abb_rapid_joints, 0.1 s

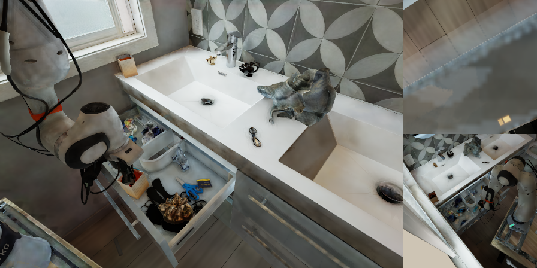R joints -6 29 2 -158 3 187 40, 351 -22 -196, 0 0 -100, 73 69 0, 19. Camera 106 -475 434, 63 36 -69, 46 -89 -5
MoveAbsJ [-5.6,28.5,1.8,-157.8,2.8,186.9,40.3], vmax, fine, tool0;
g_MoveTo 19.4;

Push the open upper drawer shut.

MoveAbsJ [-6.7,22.4,2.5,-159.8,1.6,182.3,39.1], vmax, fine, tool0;
g_MoveTo 19.6;
